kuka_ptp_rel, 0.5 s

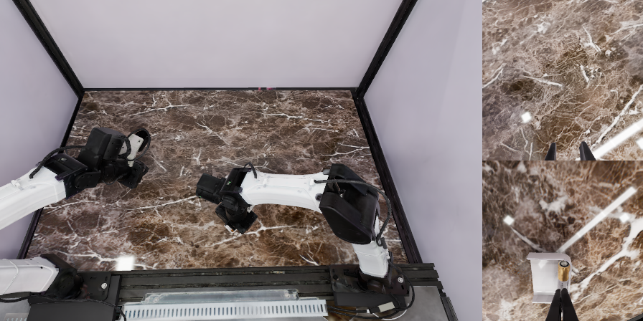R joints 69 122 88 -58 0 108, 161 -42 31, -2 0 -100, -68 -73 1, 0. L joints -31 75 50 -29 -1 0, 294 226 136, 50 -29 -81, -50 -87 0, 21. Camera -114 -30 838, 52 -3 -85, -3 -100 2

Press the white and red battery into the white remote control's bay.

R: PTP_REL {A1 -0.06, A2 0.52, A3 -0.48, A4 1.02, A5 -0.08, A6 -0.26}
L: GRIP(20.0)
